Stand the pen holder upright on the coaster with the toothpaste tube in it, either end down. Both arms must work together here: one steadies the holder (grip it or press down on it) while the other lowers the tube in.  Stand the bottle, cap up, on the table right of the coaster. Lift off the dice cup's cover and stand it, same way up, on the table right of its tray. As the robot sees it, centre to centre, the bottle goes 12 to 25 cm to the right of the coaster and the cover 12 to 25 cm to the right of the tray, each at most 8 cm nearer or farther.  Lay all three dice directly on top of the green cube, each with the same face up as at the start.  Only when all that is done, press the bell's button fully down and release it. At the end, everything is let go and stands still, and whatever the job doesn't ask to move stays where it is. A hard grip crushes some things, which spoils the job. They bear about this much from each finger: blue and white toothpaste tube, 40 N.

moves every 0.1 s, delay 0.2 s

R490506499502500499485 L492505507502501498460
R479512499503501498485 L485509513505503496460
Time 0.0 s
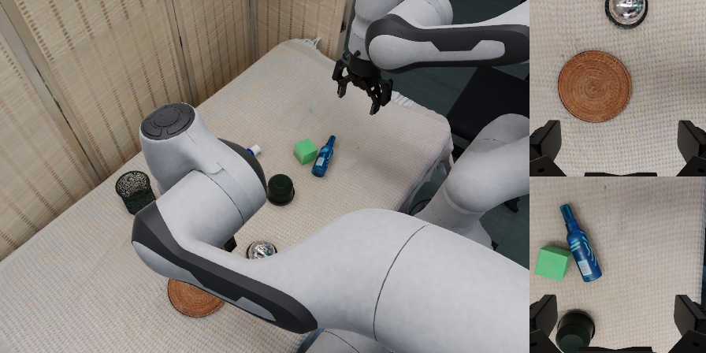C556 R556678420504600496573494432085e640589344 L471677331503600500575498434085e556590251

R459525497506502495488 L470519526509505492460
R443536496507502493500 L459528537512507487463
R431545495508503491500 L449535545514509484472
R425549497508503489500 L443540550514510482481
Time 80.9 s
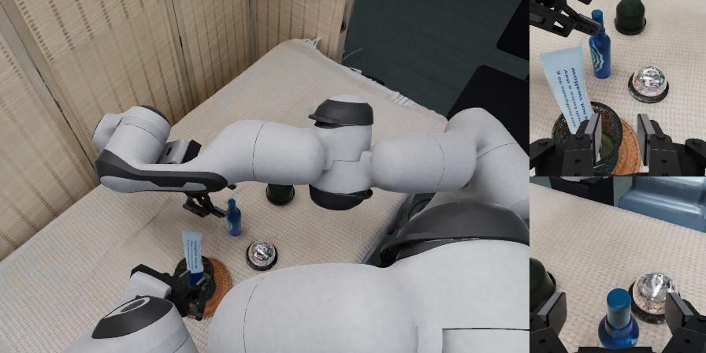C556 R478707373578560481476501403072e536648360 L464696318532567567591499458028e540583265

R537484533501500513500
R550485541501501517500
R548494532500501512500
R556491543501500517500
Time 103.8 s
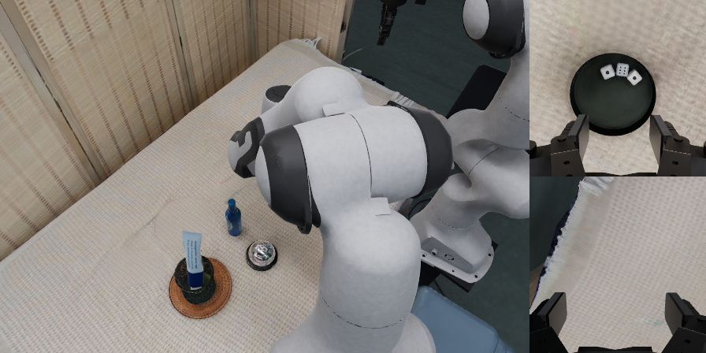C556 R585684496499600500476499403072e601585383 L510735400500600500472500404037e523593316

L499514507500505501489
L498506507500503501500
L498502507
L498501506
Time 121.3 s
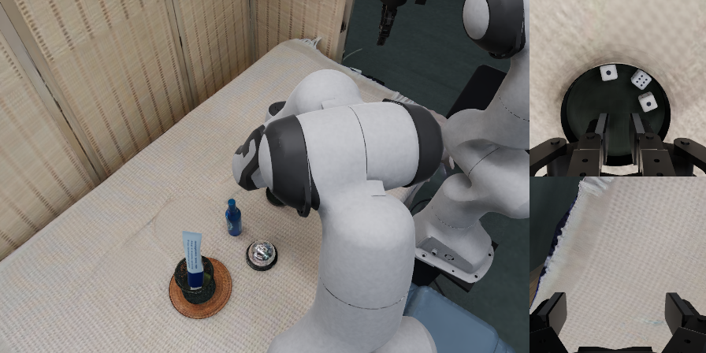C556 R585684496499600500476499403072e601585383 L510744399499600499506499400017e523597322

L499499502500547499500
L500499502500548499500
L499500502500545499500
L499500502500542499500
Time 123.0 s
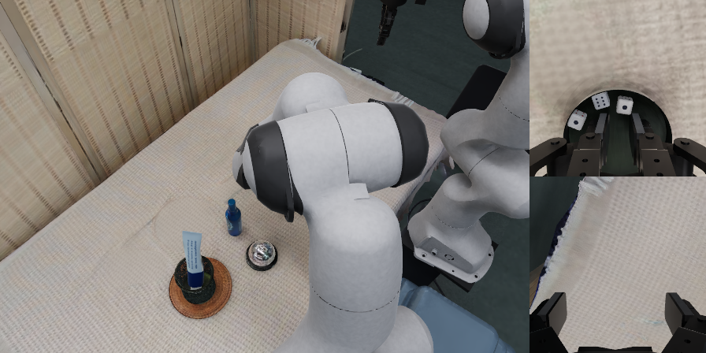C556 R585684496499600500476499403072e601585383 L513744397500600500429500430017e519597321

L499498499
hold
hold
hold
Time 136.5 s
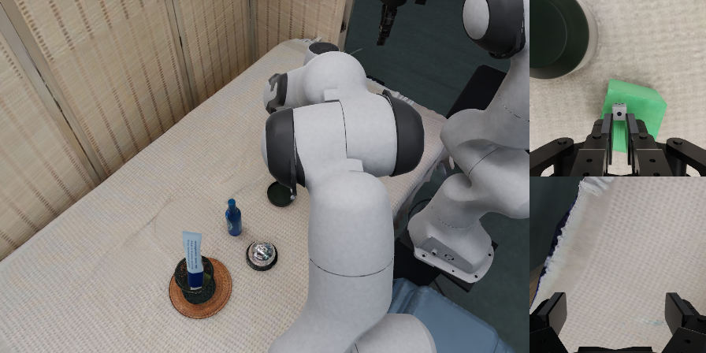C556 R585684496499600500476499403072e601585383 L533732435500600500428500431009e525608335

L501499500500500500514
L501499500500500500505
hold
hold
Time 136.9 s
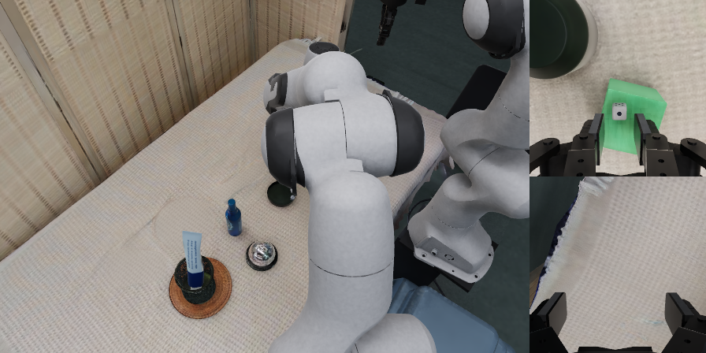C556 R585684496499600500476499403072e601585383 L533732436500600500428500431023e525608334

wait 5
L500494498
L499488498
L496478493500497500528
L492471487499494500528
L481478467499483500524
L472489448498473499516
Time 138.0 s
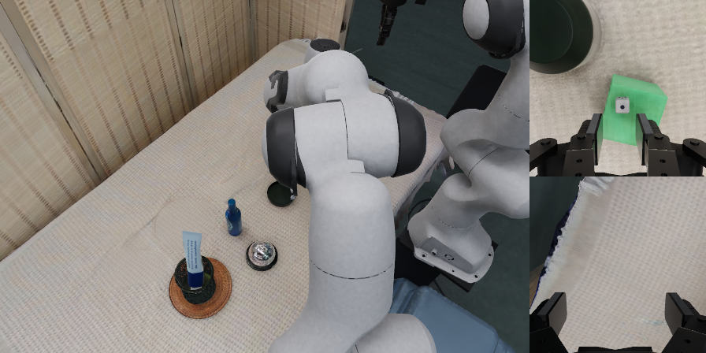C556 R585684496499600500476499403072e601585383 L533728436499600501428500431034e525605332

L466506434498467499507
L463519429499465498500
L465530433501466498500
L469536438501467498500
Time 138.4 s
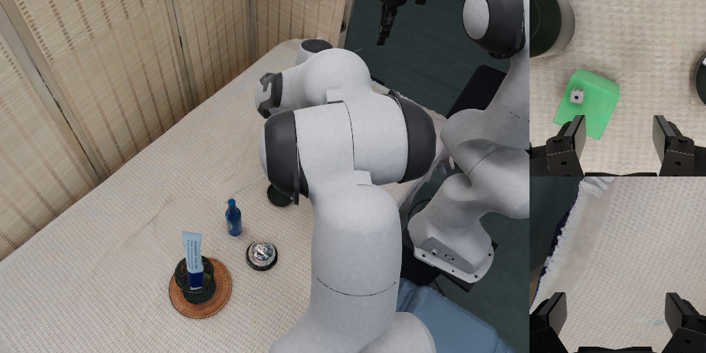C556 R585684496499600500476499403072e601585383 L523726424498600499447498415050e524600326

L479537455501475499500
L489534471501482499500
L497525486501489499500
L501520495502493499500
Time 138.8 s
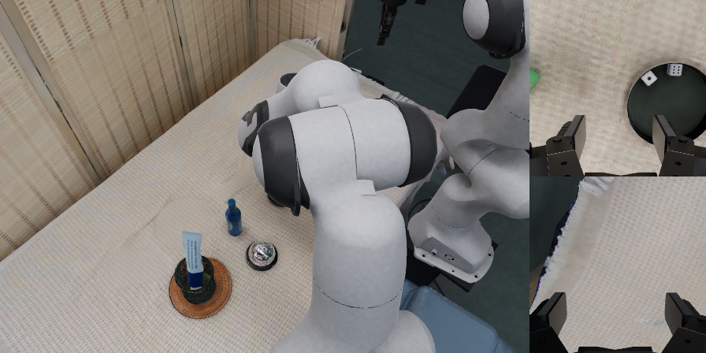C556 R585684496499600500476499403072e601585383 L514737409499600499469498405050e522598323

L501512499501495499500
L501506499501495499500
L500503499501496499500
L500503499501496499500
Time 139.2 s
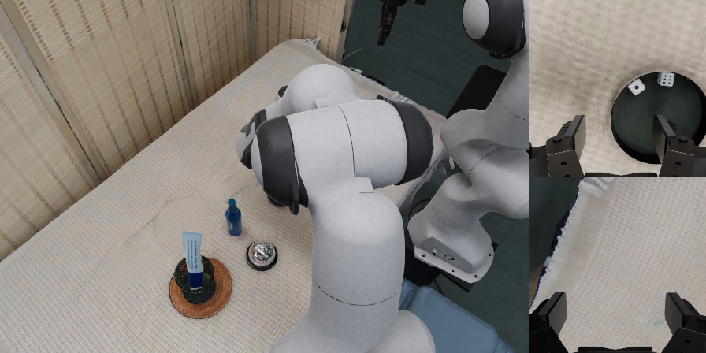C556 R585684496499600500476499403072e601585383 L515740407499600499471499404050e522598323

L500503499501496499500
L500503499501496499500
L500503499501496499500
L500503499501496499500
L500503499501496499500
L500502499
hold
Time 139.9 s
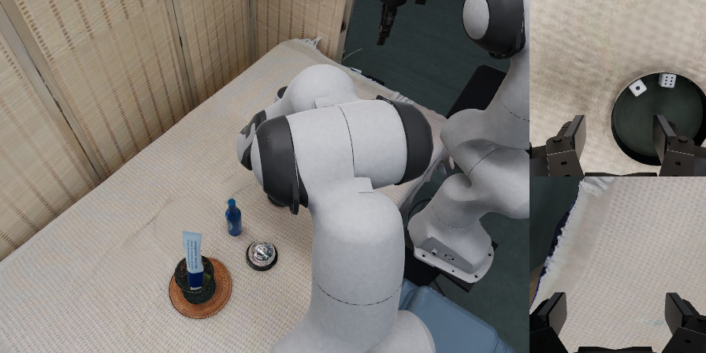C556 R585684496499600500476499403072e601585383 L515741407500600500474500403050e522598323

hold
hold
hold
hold
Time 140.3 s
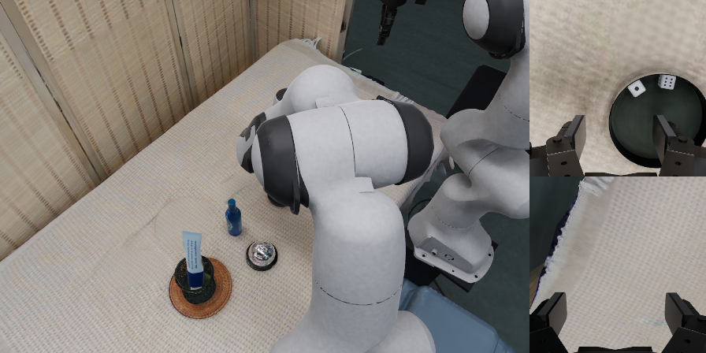C556 R585684496499600500476499403072e601585383 L515741407500600500475500403050e522598324

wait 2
L499507501
L499513502
L499516501
L499516501
L501510500
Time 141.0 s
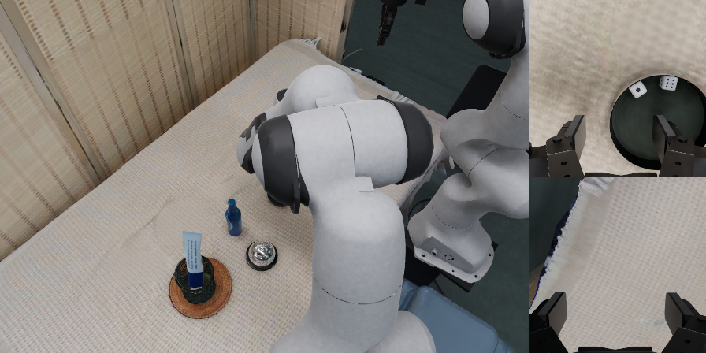C556 R585684496499600500476499403072e601585383 L515742407500600500476500403050e522599324

L504503500
L506500501
L508499501
L508499500
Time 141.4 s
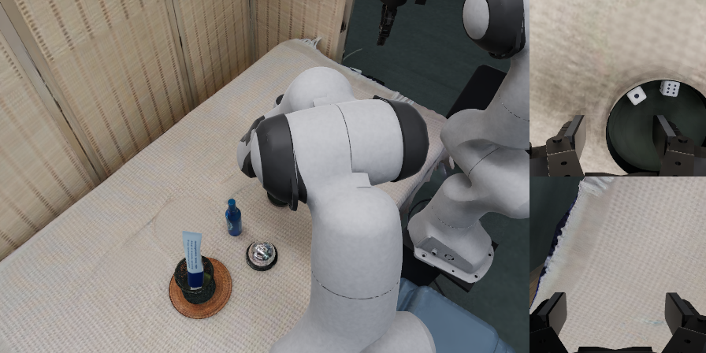C556 R585684496499600500476499403072e601585383 L515745407501600500476500403050e522600326

L508499500
L505499499
L503499499
hold
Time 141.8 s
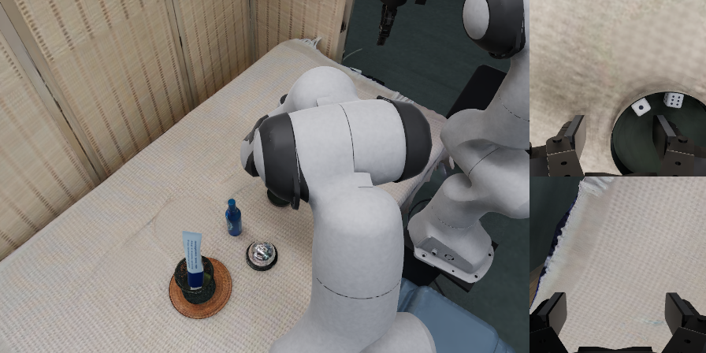C556 R585684496499600500476499403072e601585383 L518745407501600500476500403050e523600326

hold
hold
hold
hold
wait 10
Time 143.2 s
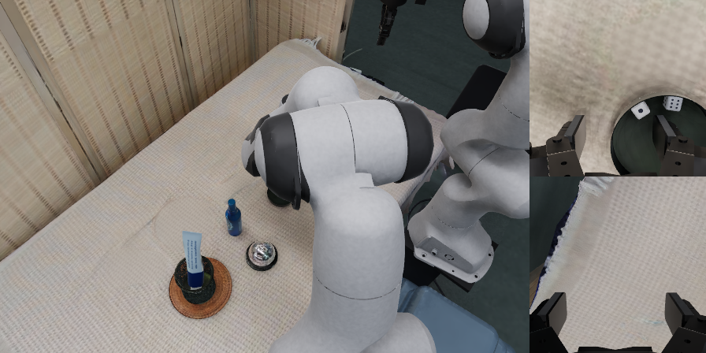C556 R585684496499600500476499403072e601585383 L518745407500600500475500403050e523600326

L502500500
L503500500
L505500500
L505500499
L504500499
L503500500
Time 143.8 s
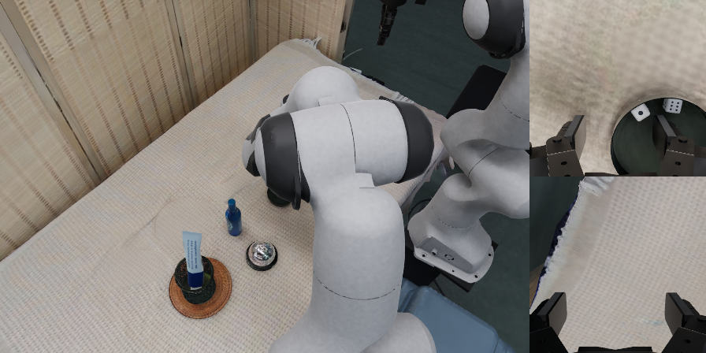C556 R585684496499600500476499403072e601585383 L519745407500600500475500403050e523600326

L502500502
L502500504
L502500505
L502500507
L502500508
L501500509
L501500509
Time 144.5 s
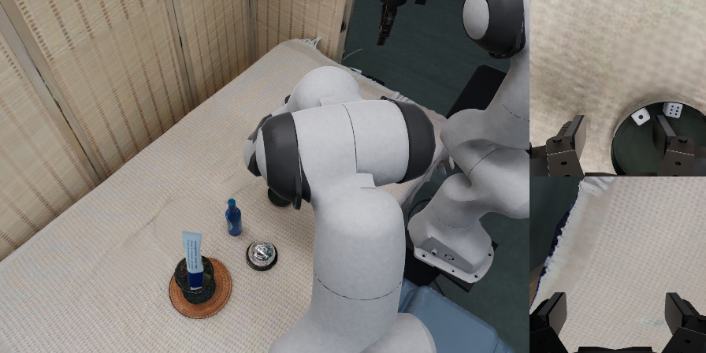C556 R585684496499600500476499403072e601585383 L520745407500600500475500403050e523600325

L500501508
L499501505
L497502503
L497495503
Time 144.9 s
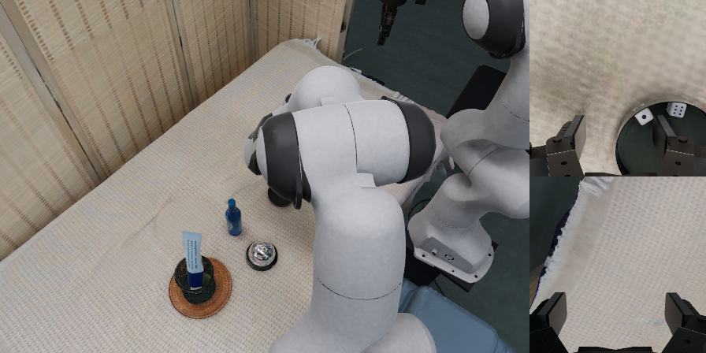C556 R585684496499600500476499403072e601585383 L520744407500600501475501403050e523599325

L497488502
L496483500499495500466
L495481496499490500466
L491484489498477500470
L488489482498466499479
L485494479497458499488
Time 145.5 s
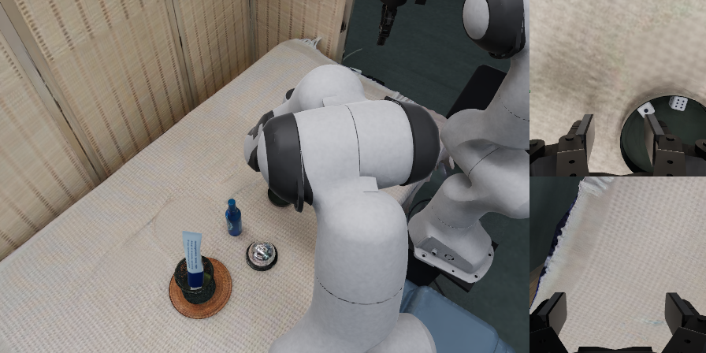C556 R585684496499600500476499403072e601585383 L519740408499600502484502401029e524598323

L486497477498454498500
L489501481498459498500
L492504485499465498500
L496507491499477499500
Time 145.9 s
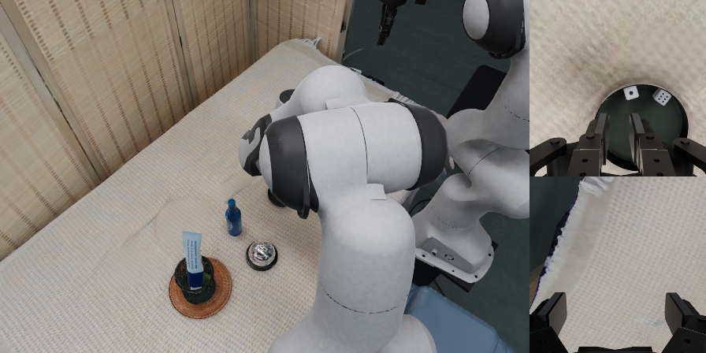C556 R585684496499600500476499403072e601585383 L514739403499600501526501403017e524596320

L499510496500486499500
L501506499500493499500
L502503500500496499500
L501502501
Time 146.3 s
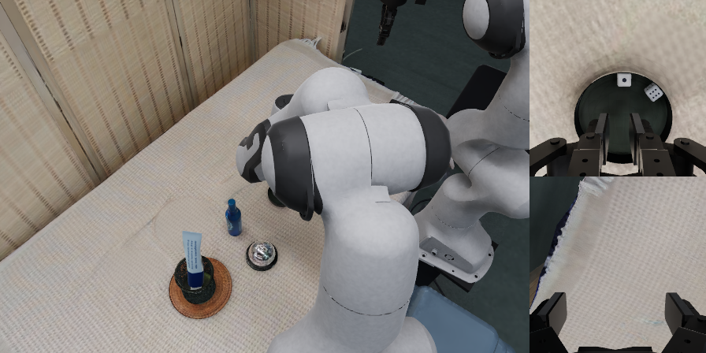C556 R585684496499600500476499403072e601585383 L513740400499600499542500409017e525595319

L500502501
L500502501
L500502501
L500502501
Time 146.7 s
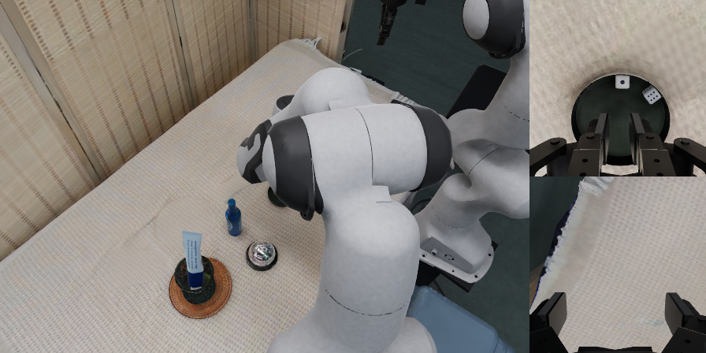C556 R585684496499600500476499403072e601585383 L513740400499600499544500410017e525595320

L500502501
L500502501
L499502501
L499502501
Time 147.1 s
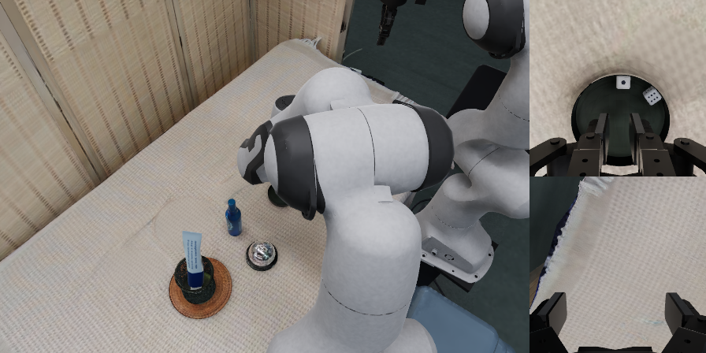C556 R585684496499600500476499403072e601585383 L513740400499600500546500411017e526595320

L499502501
L499502501
hold
hold
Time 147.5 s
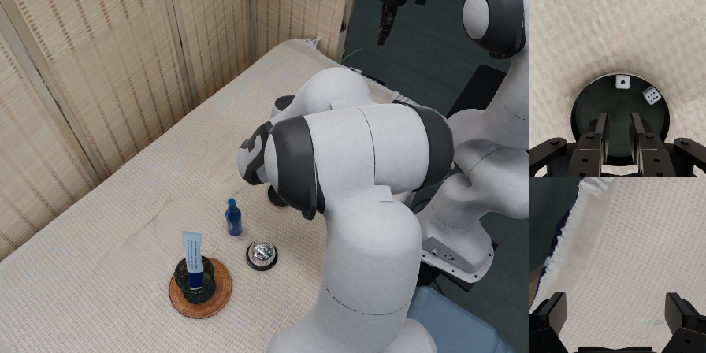C556 R585684496499600500476499403072e601585383 L513740400500600499545500411017e526595320

L500500502
L500500502
L500499502
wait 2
L500506502500501500500
L500512501500502500500
L500514501500503500500
L500514500
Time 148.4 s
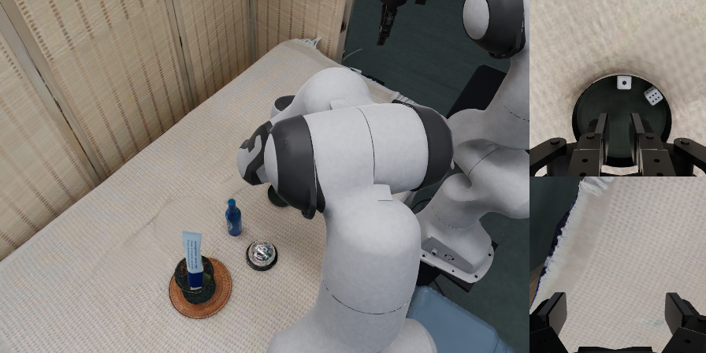C556 R585684496499600500476499403072e601585383 L513741400500600500544500410017e526596321

L502508501
L505501503
L507498504
L509497505
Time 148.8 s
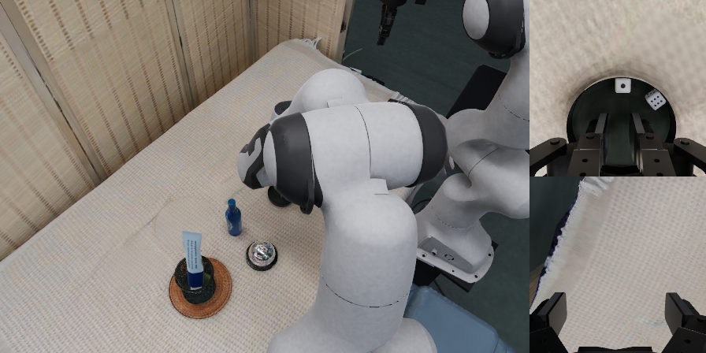C556 R585684496499600500476499403072e601585383 L513744400499600499542500409017e526597323

L510498504
L510499503
L509499501
L507499500
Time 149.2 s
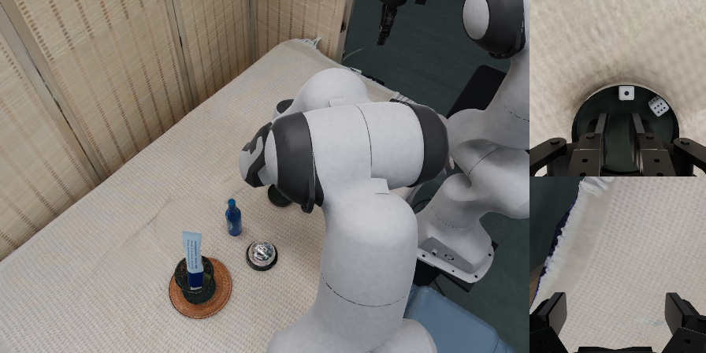C556 R585684496499600500476499403072e601585383 L514744401499600500541501409017e526597323

L506500499
L506500498
L506500498
L507500497
L506500497
L506500497
L506500497
L505500497
L505500497
L503500497
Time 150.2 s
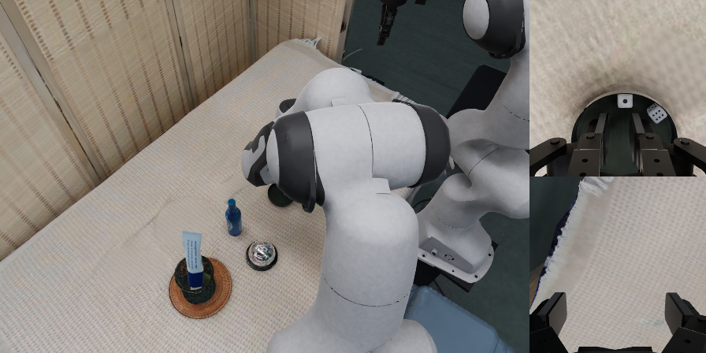C556 R585684496499600500476499403072e601585383 L516744402499600500541501409017e527597323

L501499497
L500499497
L499499497
L499499498
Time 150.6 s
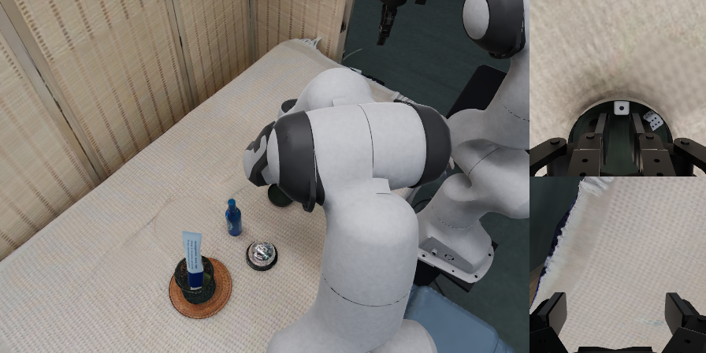C556 R585684496499600500476499403072e601585383 L517744401500600500542500409017e527597323

L499498498
L499498499
L499498499
L499498499
L499498499
L499498499
L499498499
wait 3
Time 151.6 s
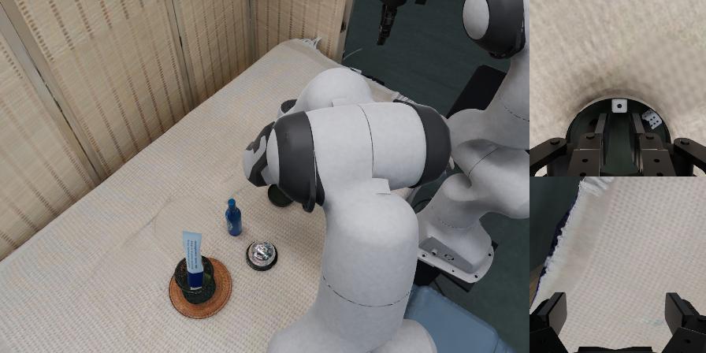C556 R585684496499600500476499403072e601585383 L517744401500600500542500409017e527597323

hold
hold
hold
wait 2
L501500501
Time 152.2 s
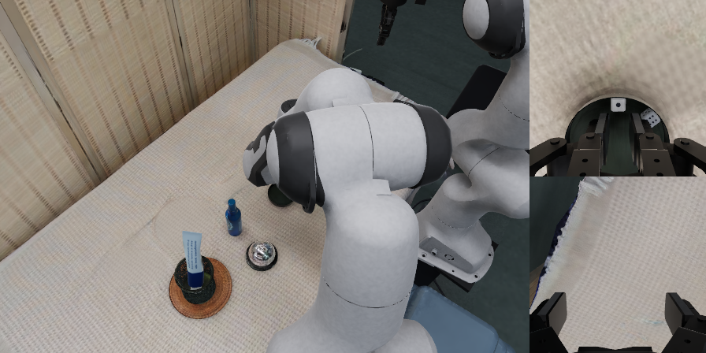C556 R585684496499600500476499403072e601585383 L517744401500600500542500409017e527597322

L502500502
L504500503
L504500504
L505500504
L505500505
L504500505
L502500505
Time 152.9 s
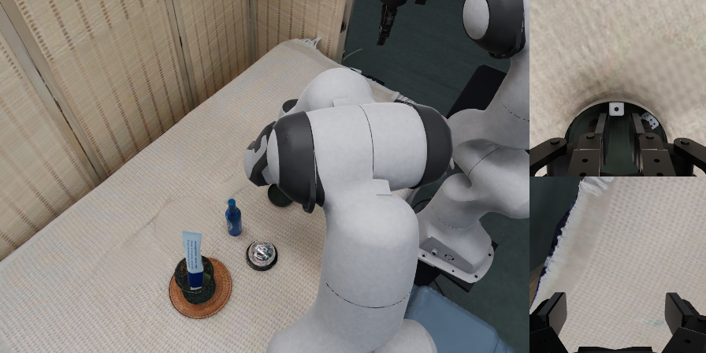C556 R585684496499600500476499403072e601585383 L518744401500600500541500409017e527597322

L501500505
L501500505
L501500505
L501500504
L501501503
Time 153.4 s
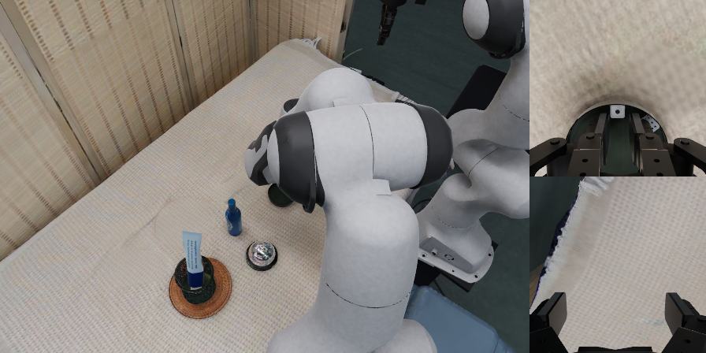C556 R585684496499600500476499403072e601585383 L518743401500600500542500409017e527597322

L500502501
L499502500
L498503500
L498503500
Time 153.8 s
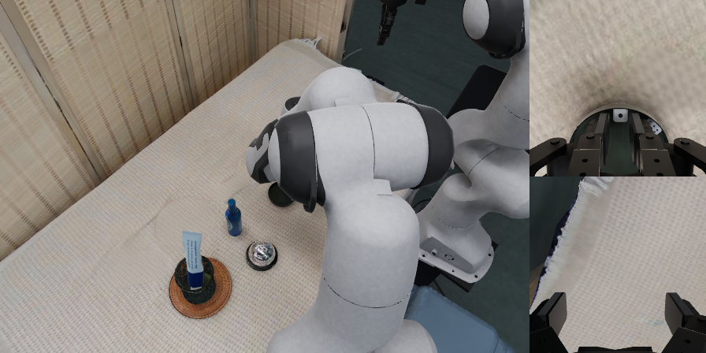C556 R585684496499600500476499403072e601585383 L519743402500600500542500409017e527597323

L498503500
L499502501
hold
hold
hold
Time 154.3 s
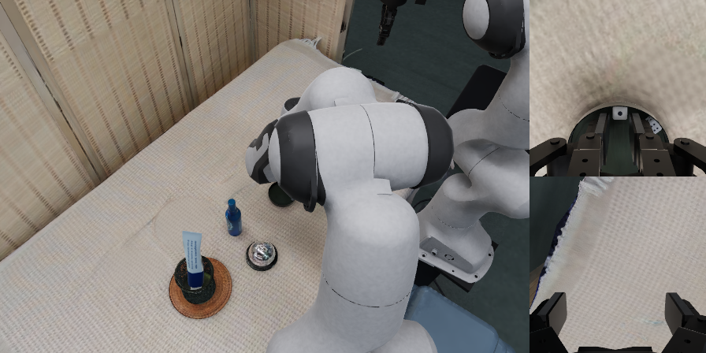C556 R585684496499600500476499403072e601585383 L519743402500600499542500409017e527597323

hold
hold
hold
L500500499500501500484
L500500499500501500484
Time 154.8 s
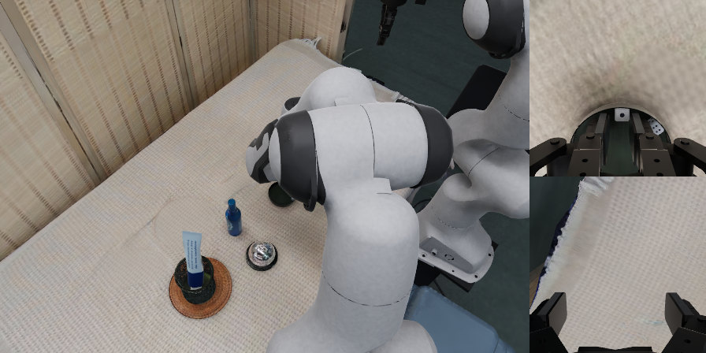C556 R585684496499600500476499403072e601585383 L519744402500600499542500409017e527598323

L500500499500501500487
L500500499500501500491
L500500499500500500491
L500500499500500499491
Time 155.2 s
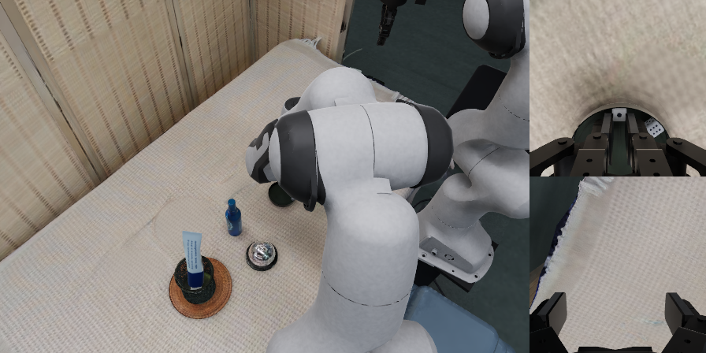C556 R585684496499600500476499403072e601585383 L518744402499600499542500409009e527597323

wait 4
L498495498
L497489497
L496482496
L496476496
L500464504
L503456512
L509453530
